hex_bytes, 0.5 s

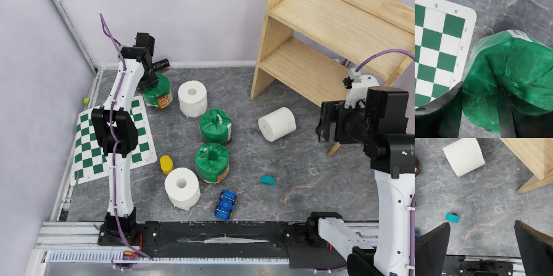R 311 618 374, -5 66 75, 100 0 6, 77. L -265 818 687, -30 86 42, 83 2 55, 36. Camera 951, -3 87 49, 100 3 0

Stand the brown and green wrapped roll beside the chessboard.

8008008008008008002337997FF8AC8008077FDFFF
